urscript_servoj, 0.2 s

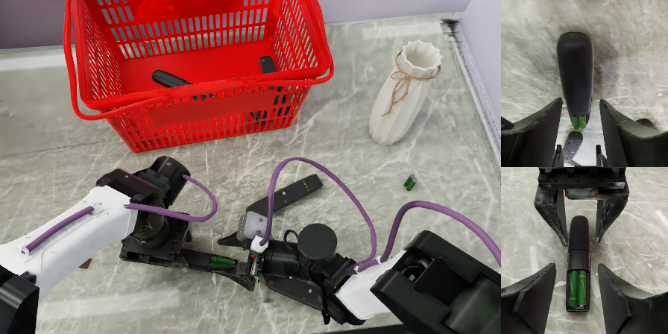R joints 44 111 30 71 -34 -5, 237 54 72, 20 97 -14, 98 -20 0, 46. L joints -28 101 63 -52 0 -108, 254 126 40, 0 0 -100, 98 -19 0, 45. Camera 14 0 870, 44 0 -90, -1 -100 0
servoj([0.7748, 1.9429, 0.5281, 1.2410, -0.5902, -0.0942]) # right
rq_move(128) # right
servoj([-0.4964, 1.7638, 1.0955, -0.9090, 0.0003, -1.8816]) # left
rq_move(132) # left

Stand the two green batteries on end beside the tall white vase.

servoj([-0.4983, 1.7954, 1.0500, -0.8421, 0.0002, -1.8904]) # left
rq_move(133) # left
